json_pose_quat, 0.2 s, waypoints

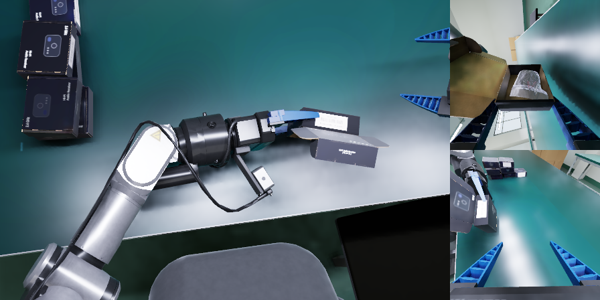R 430 -400 148, 38 67 -64, 91 -40 12, 101. L 375 -198 88, 7 -98 -18, 5 18 -98, 91. Camera 140 -20 1037, 21 -3 -98, -13 -99 0
{"right": {"position": [0.430, -0.400, 0.148], "rotation": [0.183, -0.744, -0.515, -0.383], "gripper": 0.101}, "left": {"position": [0.375, -0.198, 0.088], "rotation": [0.044, -0.002, 0.767, -0.640], "gripper": 0.091}}

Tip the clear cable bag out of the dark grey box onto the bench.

{"right": {"position": [0.430, -0.401, 0.148], "rotation": [0.183, -0.744, -0.515, -0.384]}, "left": {"position": [0.376, -0.200, 0.089], "rotation": [0.139, 0.112, 0.761, -0.624], "gripper": 0.085}}
